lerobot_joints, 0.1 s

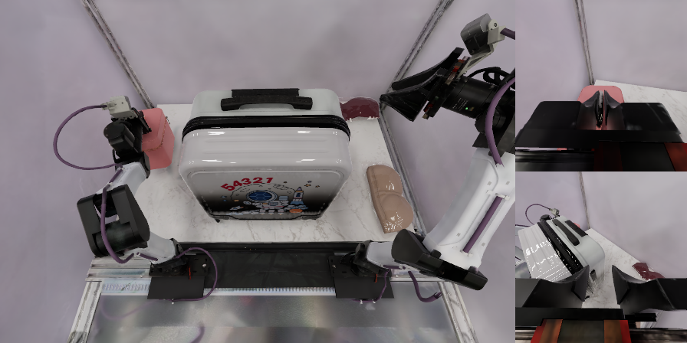R joints -26 80 121 -60 -73 -16, 276 -257 516, 66 75 -9, 75 -66 -2, 48. L joints 20 88 51 41 8 0, 463 452 269, 98 21 6, 21 -98 0, 10. Camera -113 13 856, 50 3 -87, 1 -100 -3
{"right_j1.pos": -26.1, "right_j2.pos": 79.7, "right_j3.pos": 121.5, "right_j4.pos": -59.9, "right_j5.pos": -72.8, "right_j6.pos": -15.8, "right_grip.pos": 57, "left_j1.pos": 20.4, "left_j2.pos": 87.9, "left_j3.pos": 51.1, "left_j4.pos": 40.8, "left_j5.pos": 8.4, "left_j6.pos": -0.4, "left_grip.pos": 11}

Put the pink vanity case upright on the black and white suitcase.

{"right_j1.pos": -26.1, "right_j2.pos": 79.7, "right_j3.pos": 121.5, "right_j4.pos": -59.9, "right_j5.pos": -72.8, "right_j6.pos": -15.8, "right_grip.pos": 57, "left_j1.pos": 21.1, "left_j2.pos": 84.7, "left_j3.pos": 54.3, "left_j4.pos": 37.2, "left_j5.pos": 12.1, "left_j6.pos": -1.7, "left_grip.pos": 0}
